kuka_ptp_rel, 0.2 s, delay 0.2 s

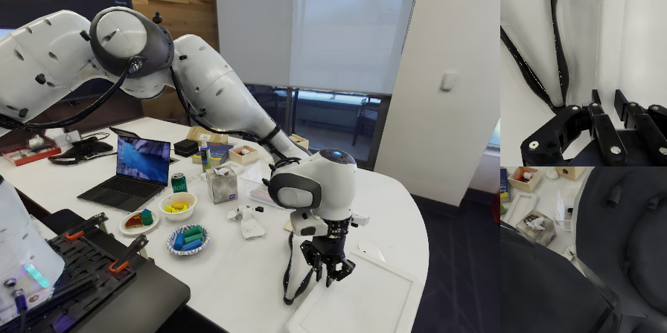R joints -26 61 -30 -90 39 141 116, 409 -544 99, -1 -5 -100, -19 -98 5, 23. Camera -49 -614 642, 76 47 -45, 52 -85 -2

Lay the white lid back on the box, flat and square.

PTP_REL {A1 0.13, A2 -0.30, A3 -0.03, A4 -0.28, A5 -0.15, A6 0.01, A7 -0.20}
GRIP(0.0)
